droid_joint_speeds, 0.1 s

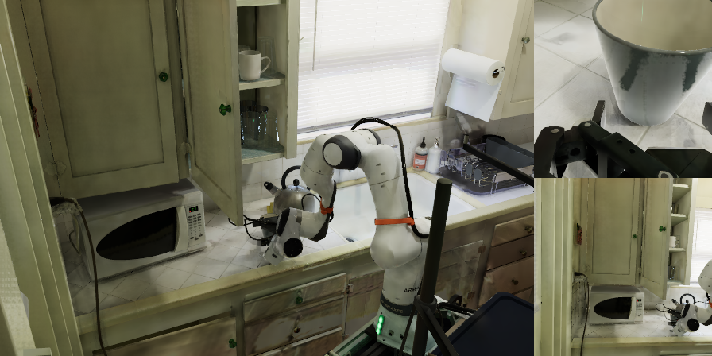R joints -6 31 12 -130 -137 128 -20, 624 -36 26, 77 -44 -45, -50 -87 1, 88. Camera -649 1148 1142, 67 -60 -43, -67 -74 0

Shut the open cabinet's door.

[0.09, -0.21, 0.06, -0.26, 0.15, -0.07, 0.02, 0.00]
